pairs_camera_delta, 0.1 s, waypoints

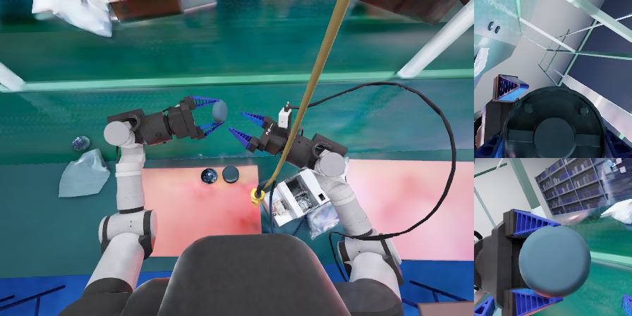R 4 -111 630, -87 -49 5, 39 -61 69, 92. L -56 -141 633, 94 -31 14, -17 -78 -60, 69. Camera 855, 0 -37 -93

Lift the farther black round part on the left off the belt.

R: position x=-20 y=-9 z=+4 rotation rx=-0.1 ry=+0.1 rz=+0.0 grip=+1 | L: position x=+0 y=+1 z=+1 rotation rx=+0.3 ry=-0.9 rz=+0.0 grip=-41
